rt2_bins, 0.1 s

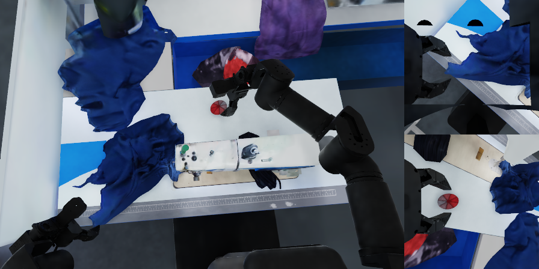R 554 13 35, -10 33 -94, 96 29 0, 77. L 146 532 57, 4 -6 -100, -76 -65 0, 74. Camera 240 121 948, 21 -3 -98, -8 -100 1

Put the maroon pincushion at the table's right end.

0 128 128 127 128 128 128 74 128 128 128 128 128 128 80
